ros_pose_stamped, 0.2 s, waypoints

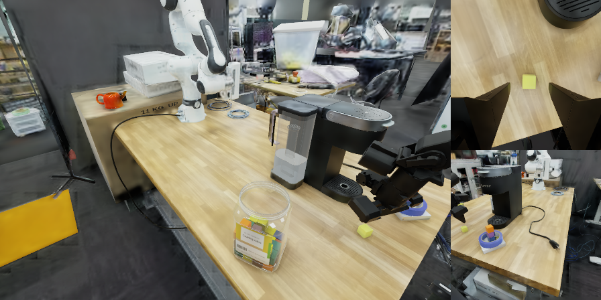R 304 111 73, 25 -4 -97, -14 -99 0, 54. Camera 94 657 541, 78 -38 -50, -45 -89 -2
pose: {position: {x: 0.3037, y: 0.1108, z: 0.0734}, orientation: {x: 0.990, y: -0.069, z: 0.125, w: 0.010}}
gripper: {position: 0.0544}

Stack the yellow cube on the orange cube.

pose: {position: {x: 0.3039, y: 0.1104, z: 0.0657}, orientation: {x: 0.989, y: -0.072, z: 0.126, w: 0.007}}
gripper: {position: 0.0538}
